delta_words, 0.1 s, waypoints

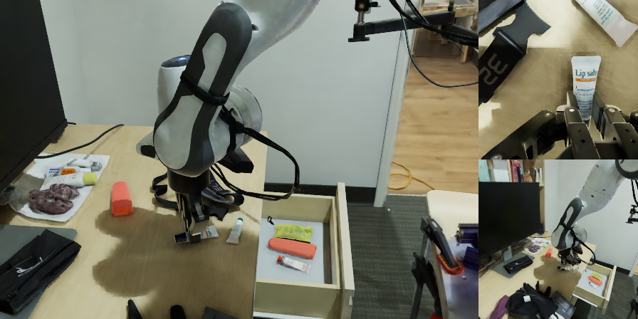R -89 614 752, 1 100 -1, 38 -1 -92, 19. Camera 631, 0 51 86, 100 0 0

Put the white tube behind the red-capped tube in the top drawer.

R right 20 up 50 away 10 cw 1 close 19
